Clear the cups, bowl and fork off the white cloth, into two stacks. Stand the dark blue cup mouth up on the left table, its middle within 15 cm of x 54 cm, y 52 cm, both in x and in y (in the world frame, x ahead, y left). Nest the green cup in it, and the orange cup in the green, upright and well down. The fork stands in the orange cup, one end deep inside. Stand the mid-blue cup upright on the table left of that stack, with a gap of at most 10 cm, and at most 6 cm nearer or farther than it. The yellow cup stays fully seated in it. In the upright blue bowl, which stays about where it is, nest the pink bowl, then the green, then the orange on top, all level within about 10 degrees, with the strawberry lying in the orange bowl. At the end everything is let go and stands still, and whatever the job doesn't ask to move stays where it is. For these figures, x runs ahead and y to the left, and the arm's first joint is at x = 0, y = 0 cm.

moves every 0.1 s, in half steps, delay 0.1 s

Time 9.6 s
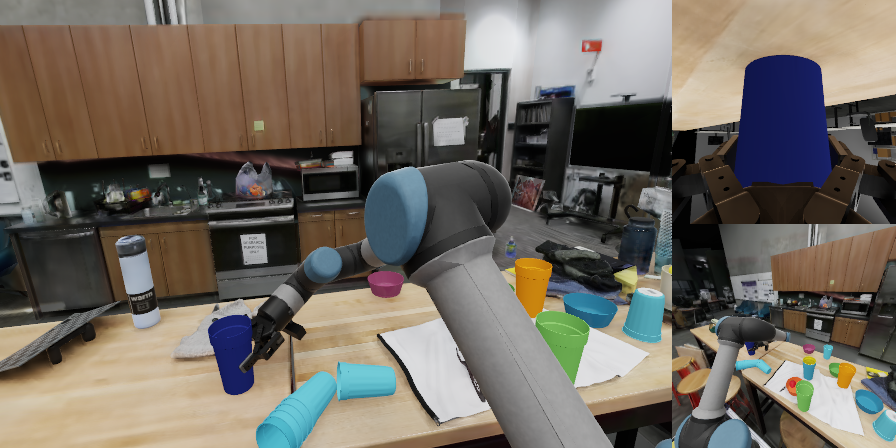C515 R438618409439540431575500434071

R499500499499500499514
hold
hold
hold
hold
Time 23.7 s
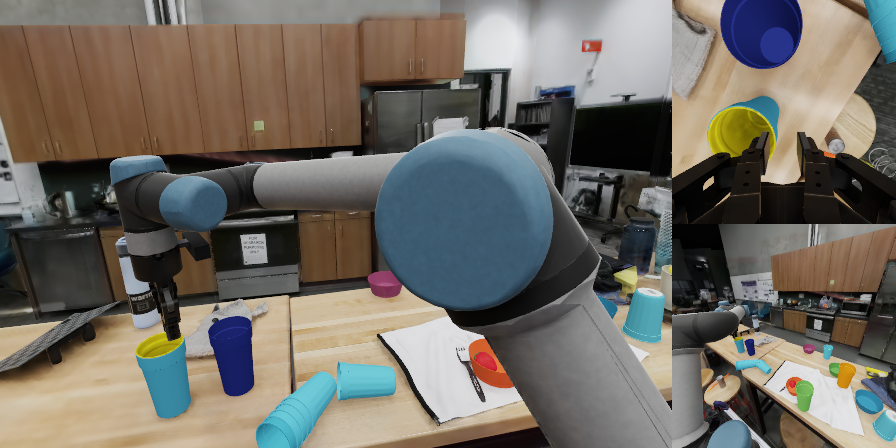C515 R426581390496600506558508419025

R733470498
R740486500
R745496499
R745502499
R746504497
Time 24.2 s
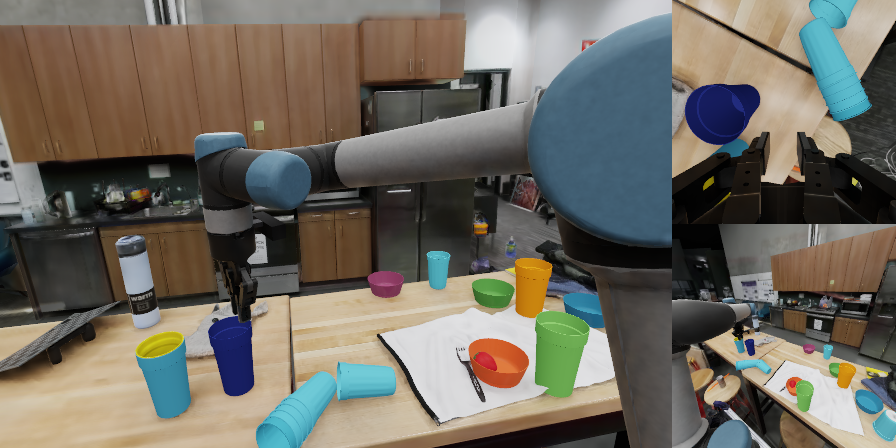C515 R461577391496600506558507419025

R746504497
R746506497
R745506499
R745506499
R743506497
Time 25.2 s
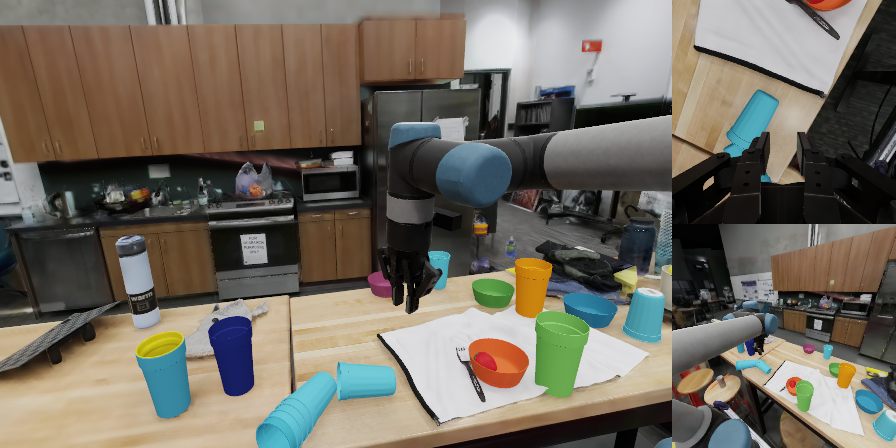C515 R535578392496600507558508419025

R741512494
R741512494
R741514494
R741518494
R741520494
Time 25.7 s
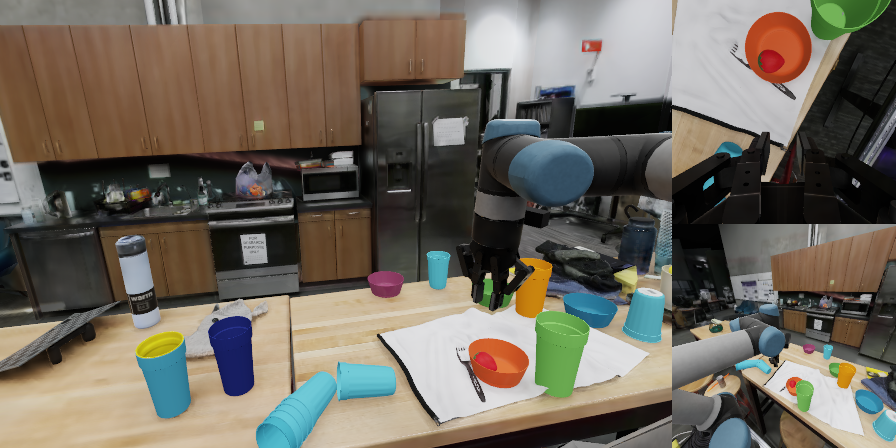C515 R572579392496600507558508419025

R732526494
R725532493
R688542494
R654548494
R603542495
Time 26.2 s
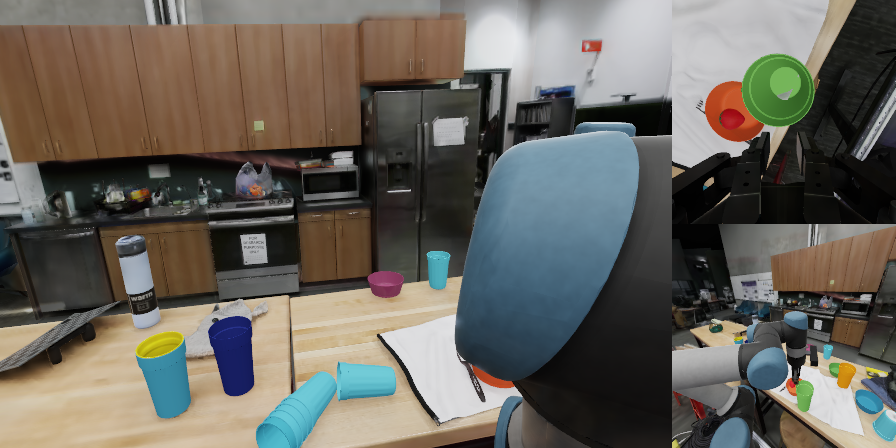C515 R602582392496600506558508419025

R562530496
R533520497
R514512498
R506508497
R501506499
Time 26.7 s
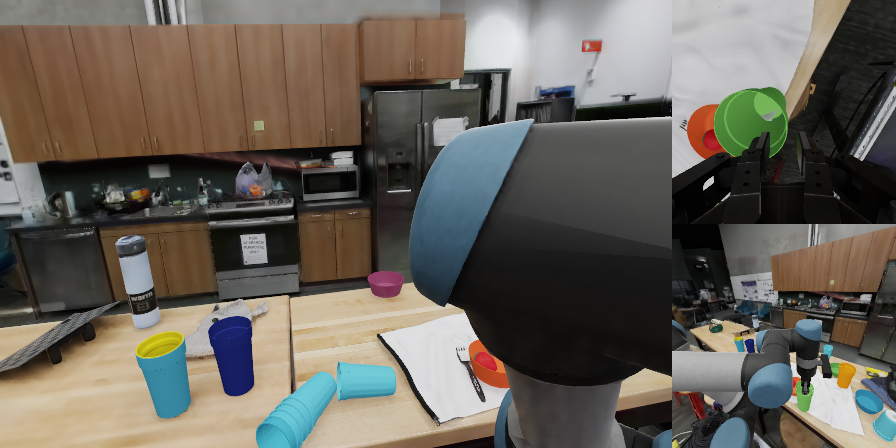C515 R613586392496600506558508419025

R501506499
hold
hold
hold
hold
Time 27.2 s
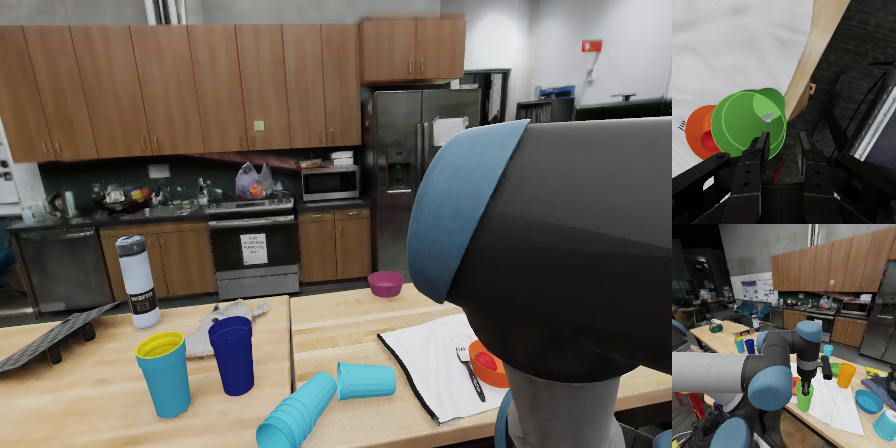C515 R613587392496600506558508419025

hold
R499518501501500501500
R499538501
R497554503
R497566503
R497566503
R497560503
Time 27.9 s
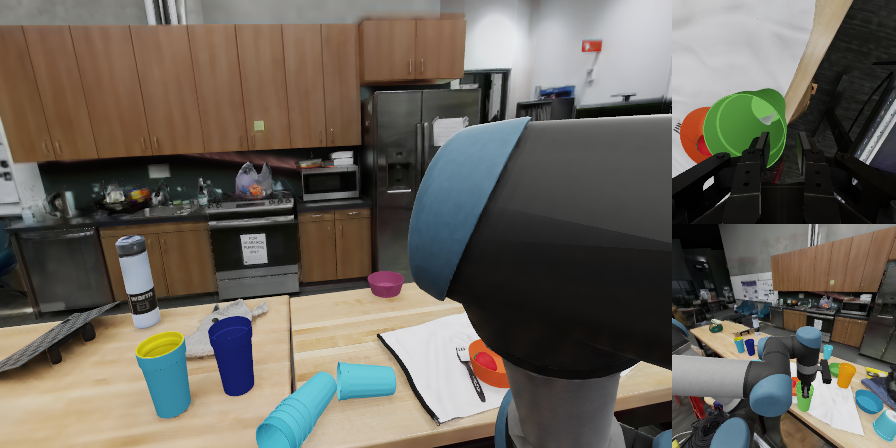C515 R613593392495600507557509419025

R497544503
R497528503
R499516501500500500475
R499508501500500500475
R499504501500500500475
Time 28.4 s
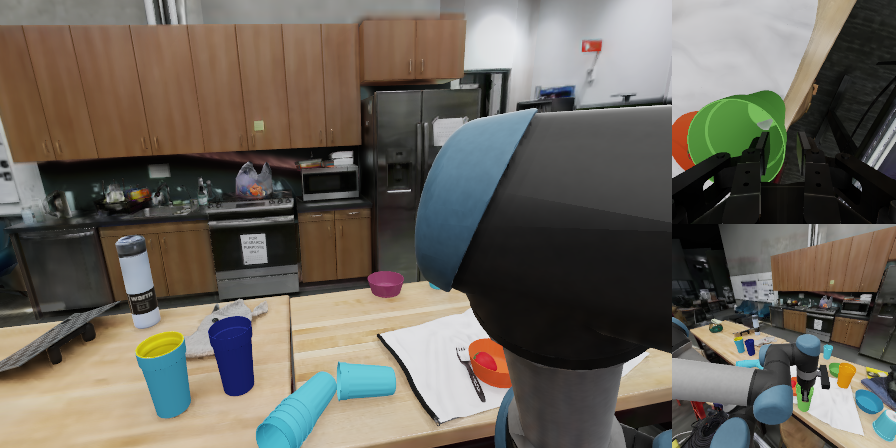C515 R613599392495600507558509419025

hold
R497500500500500500482
hold
R499478499
R499456499
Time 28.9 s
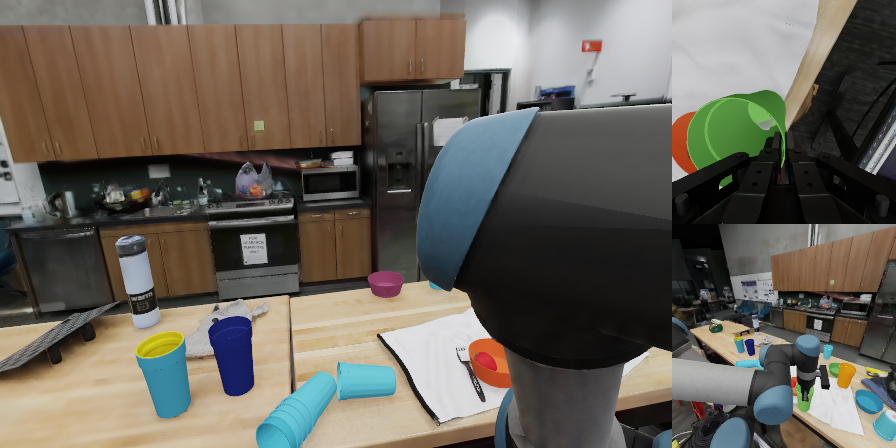C515 R612599392495600507558509419003

R497424500
R497398500
R493394501
R492396500
R493422501
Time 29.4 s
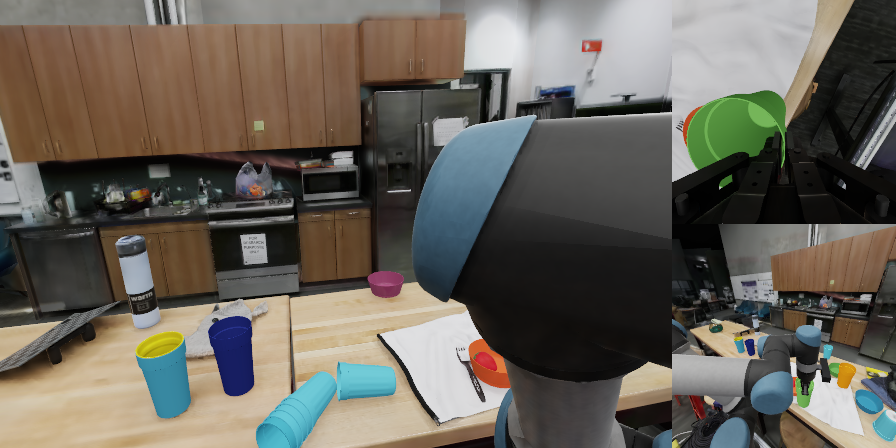C515 R612589392495600507557509419003

R494448500
R497468500
R500480500
R500488500
R501490501
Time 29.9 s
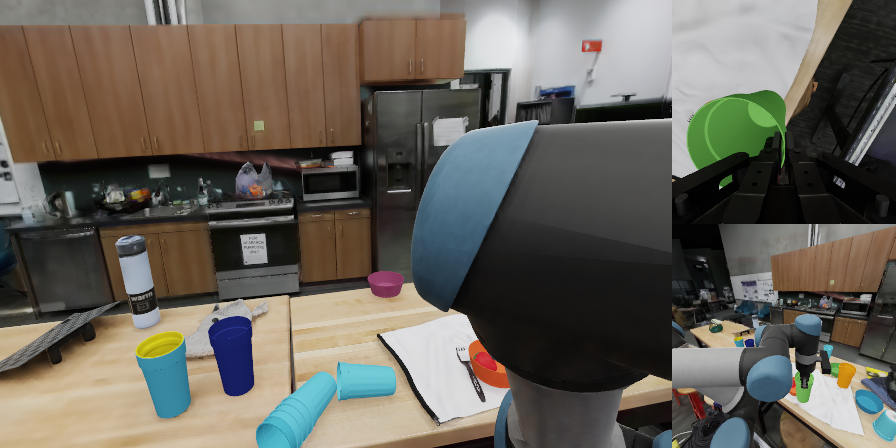C515 R611582392495600507557509419003

R501492501
R501494501
hold
hold
hold
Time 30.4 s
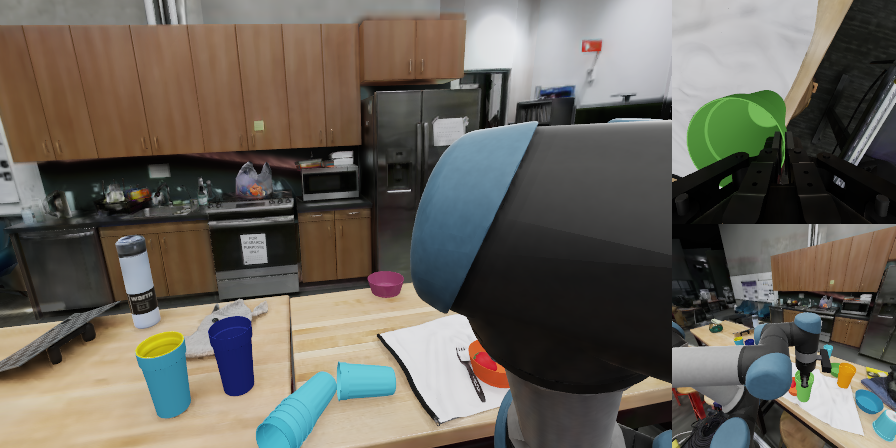C515 R611581392495600507558509419003

hold
R469496502
R438490504
R387480506
R346470509
R310462510
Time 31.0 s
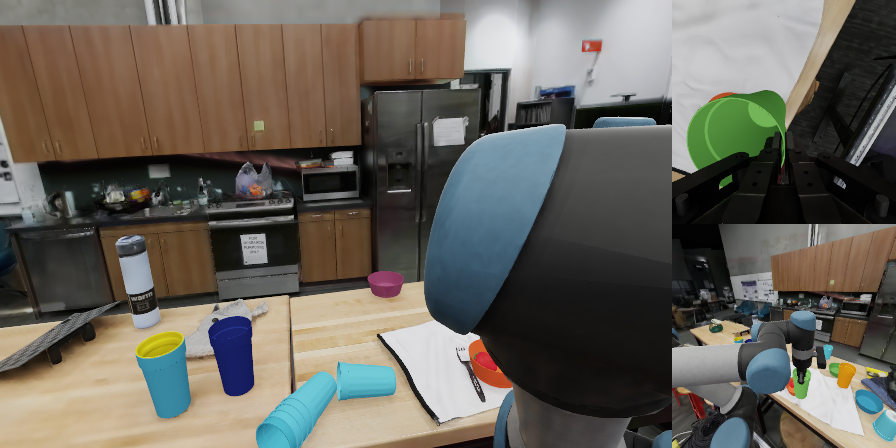C515 R604580393495600507558509419003

R289456511
R278454510
R271454512
R268454512
R266452513
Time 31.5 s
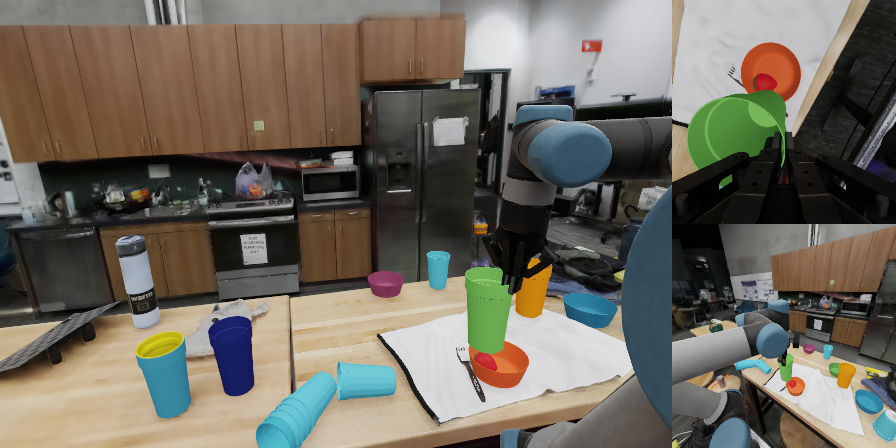C515 R570572395495600507558509419003

R265452511
R265452511
R263454513
R263454513
R263456513
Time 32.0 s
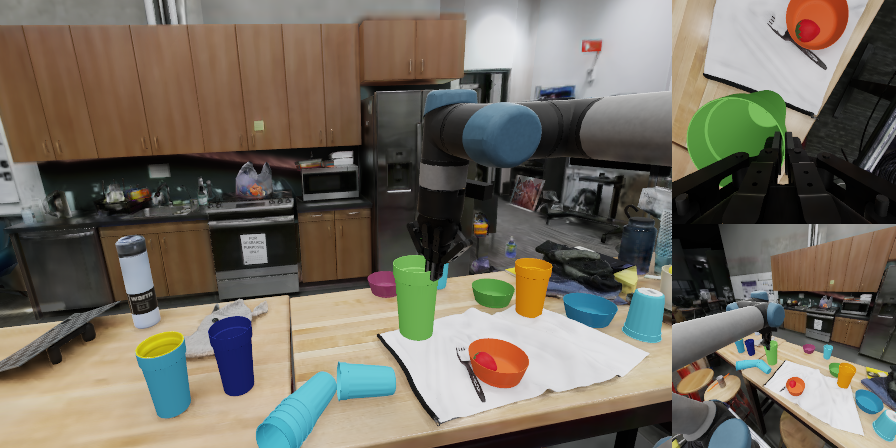C515 R535565397495600507558509419003

R263456513
R263458513
R261460513
R261464513
R262466511
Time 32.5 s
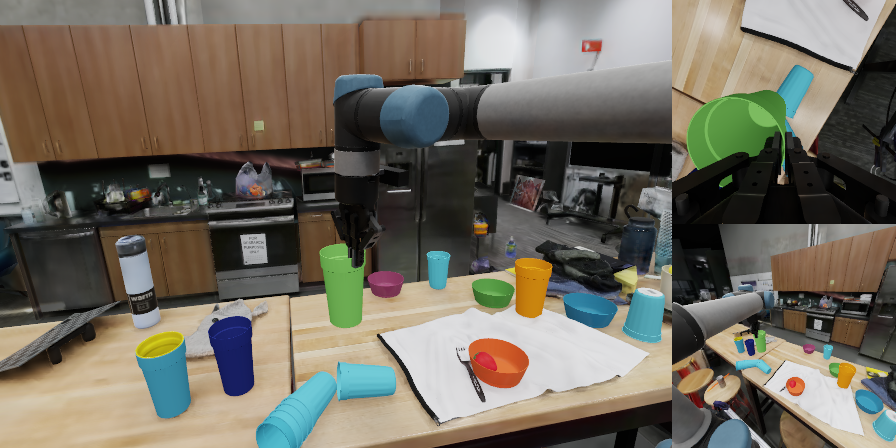C515 R500558400495600507558509419003

R262470511
R262474511
R268484512
R276494512
R313514510
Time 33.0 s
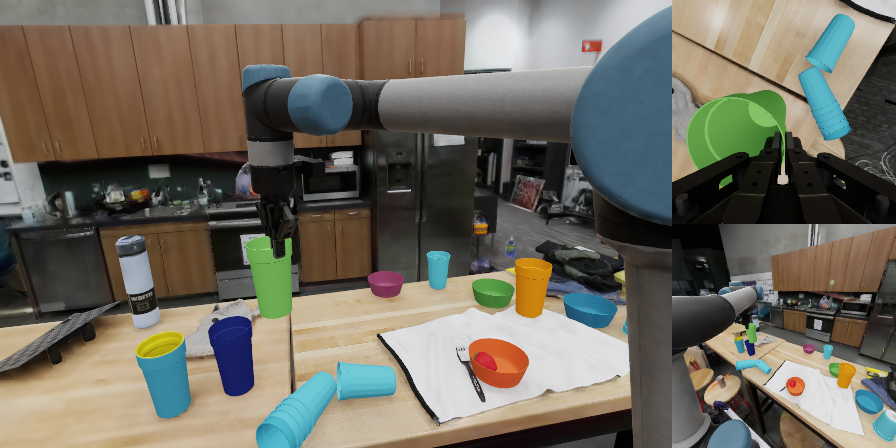C515 R465553402495600507558509419003

R347532508
R397532505
R436528503
R466520502
R484512501
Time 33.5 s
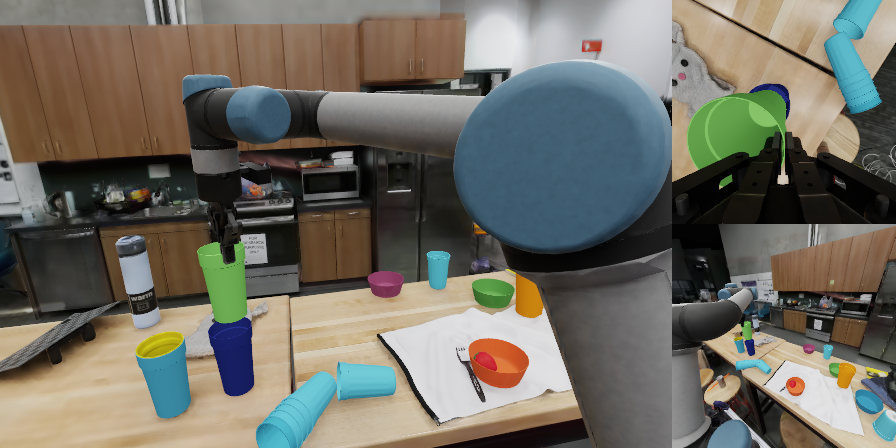C515 R447555403495600507558509419003

R493508501
R496506501
R499506501
R499504501
hold
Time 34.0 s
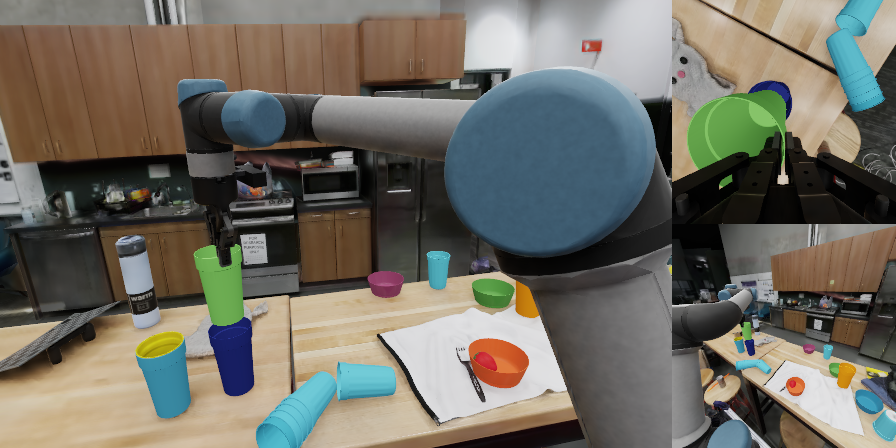C515 R445557403495600507558509419003

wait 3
R501528501
R501556501503500500497
R501594501
R501622501
R501640499
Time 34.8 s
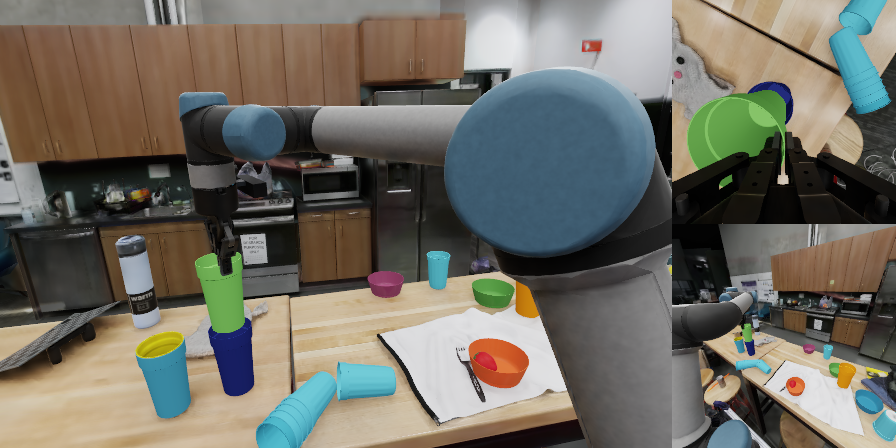C515 R445565404495600508558509419003

R501650499
R503640497
R503630497
R503606497
R503586497
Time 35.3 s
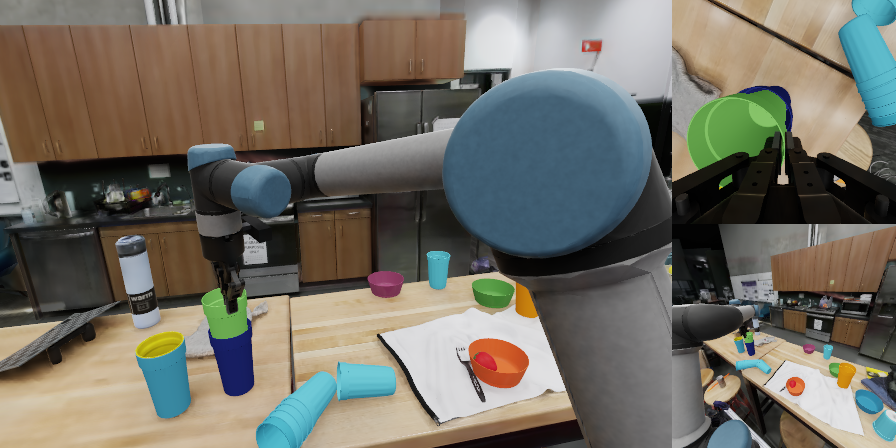C515 R445585404495599509558510419003

R503560497
R503538497
R503522497500500500521
R501512499500500500521
R501508499500500500521
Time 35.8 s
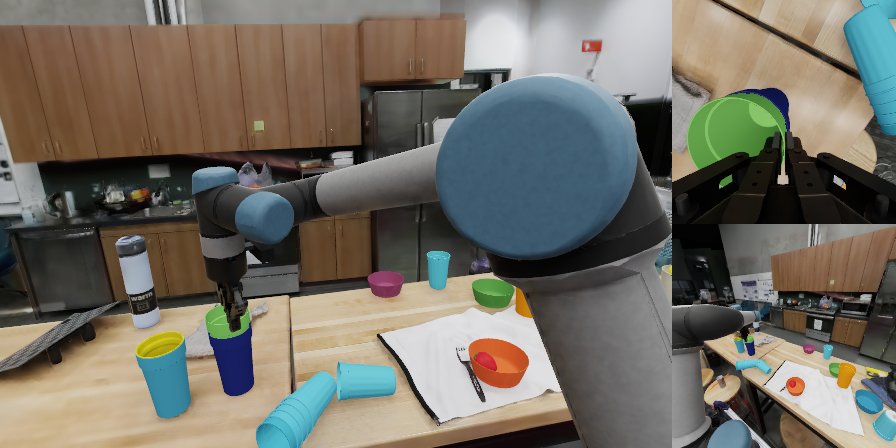C515 R445592404495599509557510419003

R501504499499500499521
R501502499499500499516
hold
hold
hold
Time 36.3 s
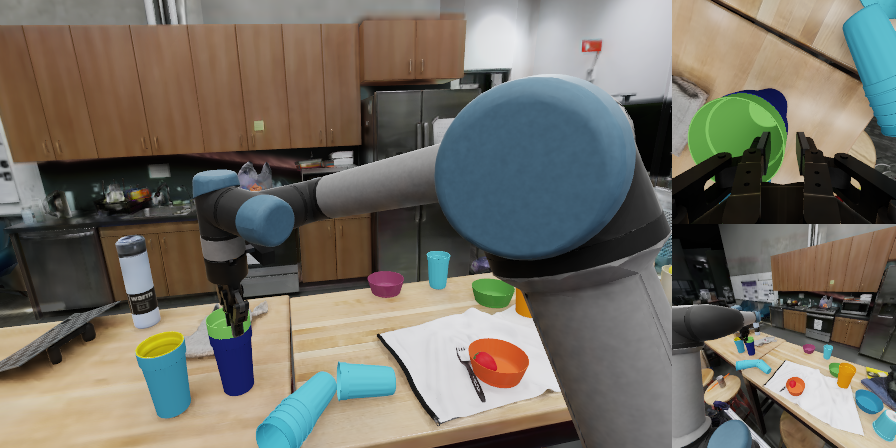C515 R446593403495600508558509419024

R499496501
R497496500
hold
R499468499
R502440496
